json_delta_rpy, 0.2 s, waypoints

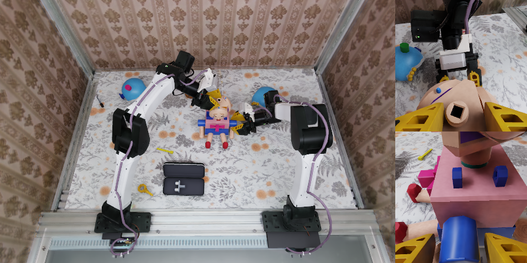R 388 -124 59, 3 93 -38, 100 -4 -2, 42. L 403 -49 207, -19 -87 -46, -98 20 3, 33. Camera -154 6 958, 49 2 -87, 0 -100 -3

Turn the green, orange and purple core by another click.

{"right": {"position": {"x": 1.7, "y": -0.4, "z": 6.0}, "rotation": {"roll": 0.0, "pitch": -1.4, "yaw": 0.5}, "grip": 0.44}, "left": {"position": {"x": 2.6, "y": -2.1, "z": -0.7}, "rotation": {"roll": 1.0, "pitch": -1.6, "yaw": 0.4}, "grip": 0.37}}
